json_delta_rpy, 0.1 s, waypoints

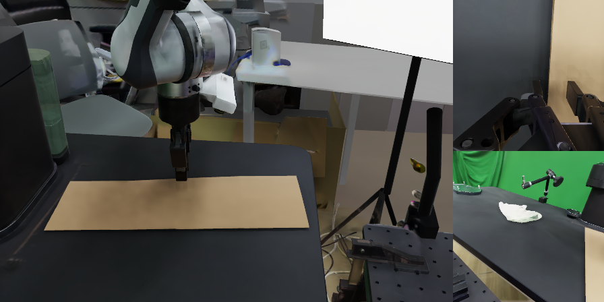R 500 -428 32, 1 -1 -100, -20 98 -1, 29. Camera 281 261 476, 16 -86 -49, -98 -19 0

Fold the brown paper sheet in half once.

{"arm": {"position": {"x": -2.3, "y": 1.8, "z": 71.6}, "rotation": {"roll": 0.0, "pitch": 0.5, "yaw": 0.1}, "grip": 0.93}}
